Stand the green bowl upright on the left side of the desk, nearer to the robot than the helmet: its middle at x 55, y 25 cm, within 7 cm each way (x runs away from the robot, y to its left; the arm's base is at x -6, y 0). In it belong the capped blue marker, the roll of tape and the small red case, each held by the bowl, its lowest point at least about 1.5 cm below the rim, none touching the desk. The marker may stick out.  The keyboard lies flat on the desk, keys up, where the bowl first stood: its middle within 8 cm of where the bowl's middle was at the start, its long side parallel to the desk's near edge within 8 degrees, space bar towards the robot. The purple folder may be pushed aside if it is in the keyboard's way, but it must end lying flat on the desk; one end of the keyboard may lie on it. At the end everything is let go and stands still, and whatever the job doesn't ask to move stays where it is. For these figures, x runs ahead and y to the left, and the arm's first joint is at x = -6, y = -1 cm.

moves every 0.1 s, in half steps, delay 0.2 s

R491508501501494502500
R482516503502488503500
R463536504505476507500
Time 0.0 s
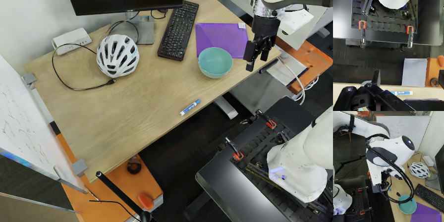C562 R574658377505592460428476435088e629560305

R447552505509464509500
R427572507510450510500
R414586506512440514500
R402598510513432515500
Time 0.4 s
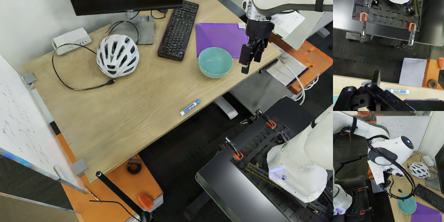C562 R570663378507593464436476427088e627560308

R398606511513428515500
R394610513513424515500
R393610514514422517500
R394610516514422517500
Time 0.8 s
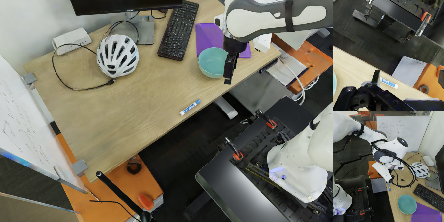C562 R557674379510596472462478410088e621559314

R395612514514422517500
R404614516514422517500
R411618519514422517500
R424618521513424515500
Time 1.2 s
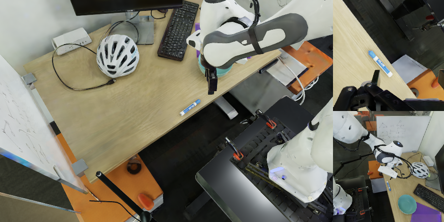C562 R539693380509598485506485401088e606560324

R437620522513428515500
R453608520511438512500
R465596517510446510500
R476572514507458510500
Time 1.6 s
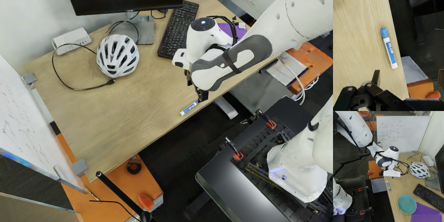C562 R528710382505600495542493409088e592563332

R482554513506468508500
R488530511503480505500
R491512511501488504500
R492502510501494504500
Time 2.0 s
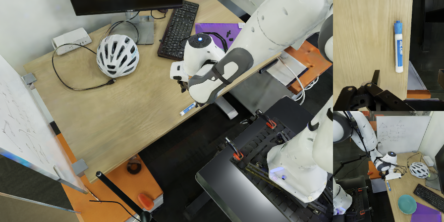C562 R525721383502600499560498420088e583568337

R492496510
R493496507
R495498506
R495498503
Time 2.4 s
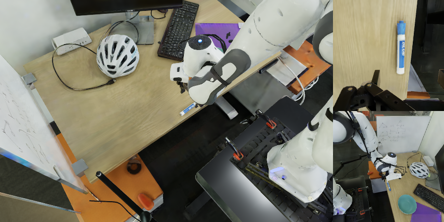C562 R525723384501600500562499422088e582569338

hold
hold
hold
hold
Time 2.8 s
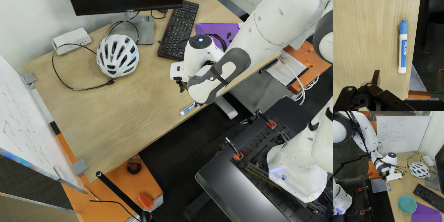C562 R525722384500600500563500422088e582569338

R504514502
R508528504
R515560507500498500490
R521586510499496498490
R521604510500496497489
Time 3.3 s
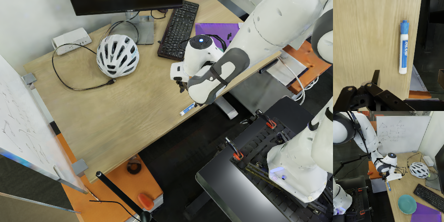C562 R525724385499600500563500422087e581570340

R517614507
R506596505
R498578504
R493548505
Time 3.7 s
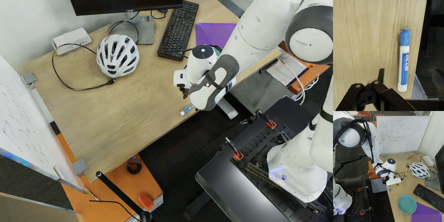C562 R528737386500600500564500423075e574576346

R493524505
R495508506
R498500504
hold
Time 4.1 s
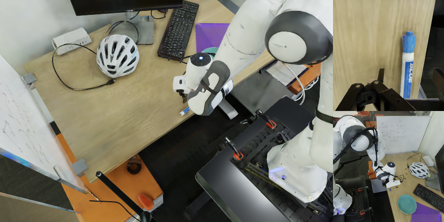C562 R528745386501600500564500423075e569582350

hold
hold
hold
R502500499500500500460
R502500499500500500460
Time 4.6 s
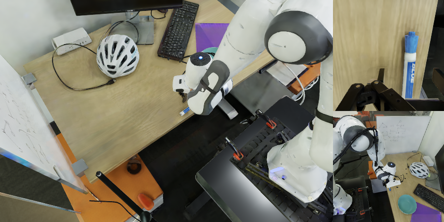C562 R528745387500600500564500423075e569582351

R502500499500500500460
R502500499500500500460
R502500499500500500460
R502500499500500500460
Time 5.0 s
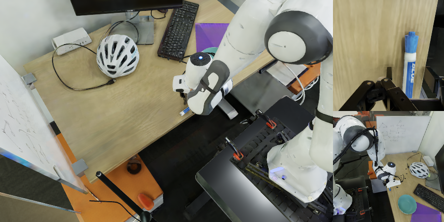C562 R528745387500600500564500423049e569582351

R502500499500500500465
R502500499500500500474
R502500499500500500483
R502500499500500500484
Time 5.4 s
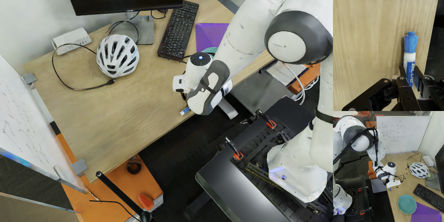C562 R528745387500600500564500423017e569582351

R502500499500500500484
R502500499500500500484
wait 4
R501488502500504500490
R503474505500508500490
R508448511500520500490
R511420516500530500490
R517384525499544498490
R523358530497554500490
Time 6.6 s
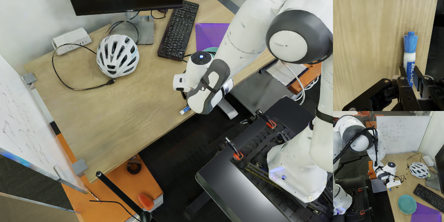C562 R528743388500600501561501421016e571580350

R538352551497564500490
R550358568497572500490
R566390591499574498490
R574422607499576498490
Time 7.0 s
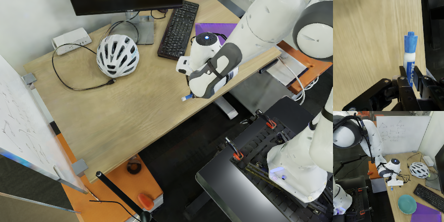C562 R531729394500600500544501410016e579573345

R577454624497574500490
R578472636497572500490
R575482645497570500490
R571490650496570498490
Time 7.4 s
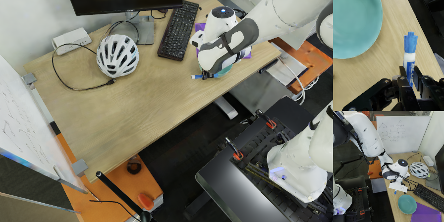C562 R544715413499600501505501400016e588568343

R562520645496566498490
R555548638498562497490
R530592596498544497490
R510624559497528495490
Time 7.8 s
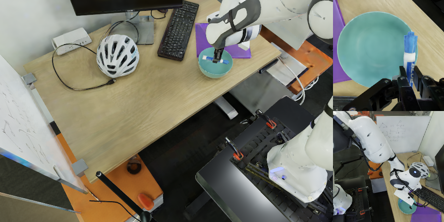C562 R558714433498600501473501404016e589571350

R490628531498516497490
R480618521499510498490
R479588519502506499490
R482562523
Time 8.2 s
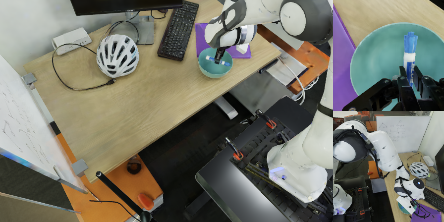C562 R562729440500600499460499408016e583581361

R484532523
R486512522
R487500519
R487496516
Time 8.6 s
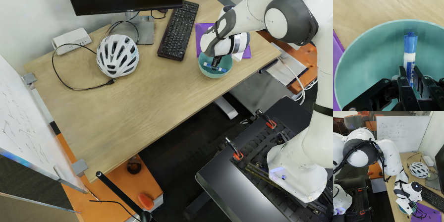C562 R562740441501600500459500409016e580587367

R489498512
R493502505
R497504500
R500504497
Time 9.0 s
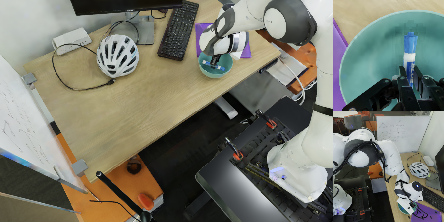C562 R560739443500600501458501409016e579588367

hold
hold
hold
hold
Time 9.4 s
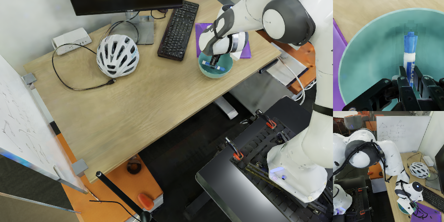C562 R560740443500600501458501409016e579589368

R500498497497502500520
R500498497497502500520
R500498500500500500520
R501498502500500500511
hold
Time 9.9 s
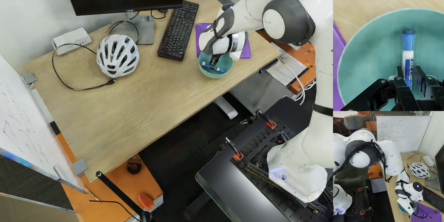C562 R560740443500600500458500409029e579589368

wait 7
R500486497
R499474496503500498500
R498450494505500497513
R499428488508500494513
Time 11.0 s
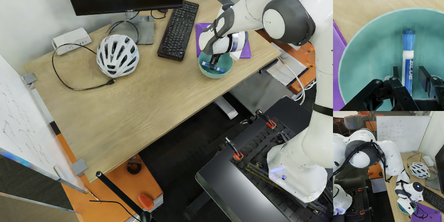C562 R560739443500600500457500410036e579588367

R493402469514498492523
R489384449516498491515
R475404408519500489515
R462430375522500490508
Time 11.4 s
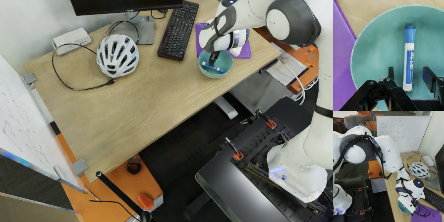C562 R559731444502600505457505410052e579584362

R463490377520500493500
R472538393517498496500
R494566439510498498500
R512574479508498497500
